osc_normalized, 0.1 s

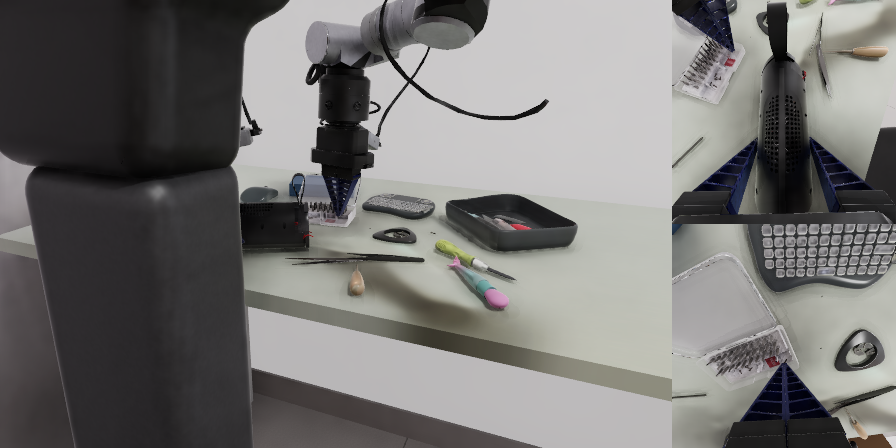R 374 -59 28, 0 0 -100, -20 -98 0, 3. L 208 41 28, 30 -54 -79, -88 -48 -1, 73. Camera -441 -407 300, 87 38 -32, 40 -92 0

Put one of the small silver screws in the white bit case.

[-0.003, 0.000, -0.010, 0.000, 0.000, 0.000, 1.00, 0.000, 0.000, 0.000, 0.000, 0.000, 0.000, 0.36]
